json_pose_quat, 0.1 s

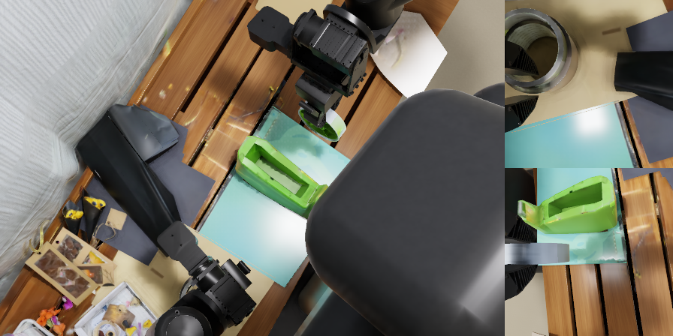R 215 -190 217, -14 7 -99, -1 -100 -7, 20. L 179 135 75, 4 -1 -100, -19 -98 0, 23. Camera 149 90 1193, 10 -14 -99, -80 -60 0
{"right": {"position": [0.215, -0.190, 0.217], "rotation": [0.036, -0.997, 0.003, 0.072], "gripper": 0.020}, "left": {"position": [0.179, 0.135, 0.075], "rotation": [0.002, 0.995, -0.096, 0.019], "gripper": 0.023}}

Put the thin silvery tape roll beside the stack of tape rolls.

{"right": {"position": [0.215, -0.190, 0.218], "gripper": 0.000}, "left": {"position": [0.179, 0.136, 0.089], "rotation": [-0.001, 0.995, -0.097, 0.019], "gripper": 0.024}}
